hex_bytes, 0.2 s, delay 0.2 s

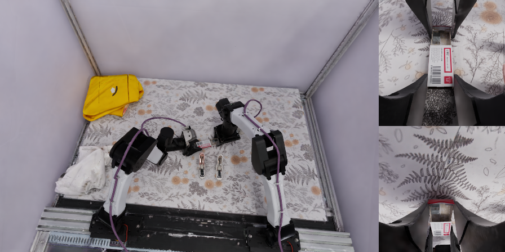R 156 973 503, 3 100 0, 25 -1 -97, 37. L 60 970 480, 94 22 25, 26 1 -97, 37. Camera 987, 1 86 52, 100 -2 0

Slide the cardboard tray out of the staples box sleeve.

8137FC8038097FF804A618008008008008008009F1
